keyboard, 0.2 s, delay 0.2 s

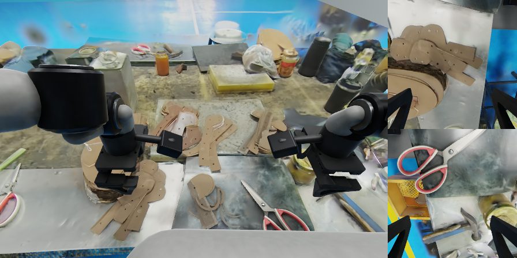R 249 351 220, 1 100 0, 3 0 100, 89. L -129 355 226, -2 100 0, 1 0 -100, 89. Base. Camera 542, 1 71 71, 100 -1 0

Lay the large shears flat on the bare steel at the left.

R> x1 B 3 0 -0.1
